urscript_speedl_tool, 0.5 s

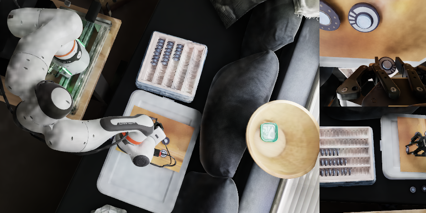R -41 1348 227, 10 77 63, -97 -6 22, 42. Camera 1200, 0 98 22, 100 0 0

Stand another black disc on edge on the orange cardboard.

speedl(in_tool([0.005, -0.002, 0.006, 0.00, 0.00, 0.00]), a=5)
rq_move(250)
